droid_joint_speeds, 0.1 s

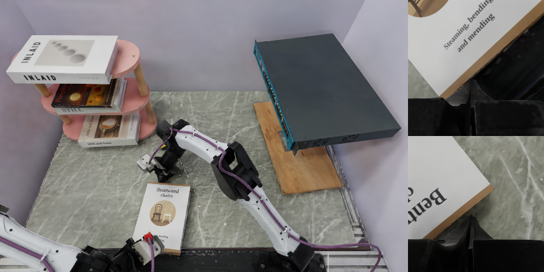R joints 45 149 128 -69 -52 -90, 275 122 19, -56 56 -62, 71 70 -1, 0. L joints -112 53 22 -48 -42 -54, 38 155 39, 57 -39 -73, -74 -63 -24, 0. Camera -89 -44 844, 57 1 -82, 0 -100 -1

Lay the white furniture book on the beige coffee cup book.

[0.03, -0.06, -0.11, 0.09, -0.01, 0.05, 1.00, 0.12, -0.05, -0.03, 0.05, 0.04, 0.10, 1.00]
